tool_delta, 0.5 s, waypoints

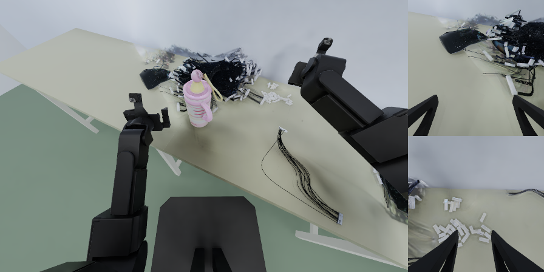R 374 331 444, 28 71 65, 91 1 -40, 43. L -195 385 339, 1 34 94, 100 -3 0, 99. Base. Camera 446, 0 86 50, 100 0 0

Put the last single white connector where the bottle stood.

R496505491502500498501 L500500500 B500500500
